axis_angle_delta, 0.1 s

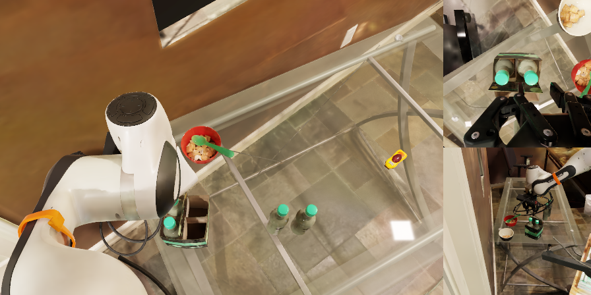R 531 23 215, 0 1 -100, 100 -2 0, 46. Camera 266 -104 958, 45 1 -89, 2 -100 -1

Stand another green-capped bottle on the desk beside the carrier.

position: 0.1 0.0 -0.8; rotation: 0.35 -0.41 0.84 0.1; gripper: 4.6
